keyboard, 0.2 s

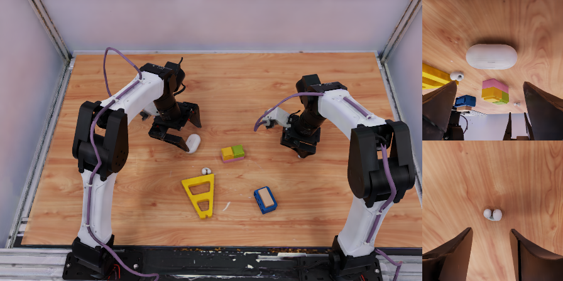R 245 892 494, -21 98 3, 23 2 97, 50. L -87 886 533, 18 98 -10, 39 2 92, 85. Camera 943, -2 86 50, 100 3 0

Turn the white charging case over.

R> a1 f3 w1 k2 e1 l8 x6 L> a1 f5 w1 k2 l4
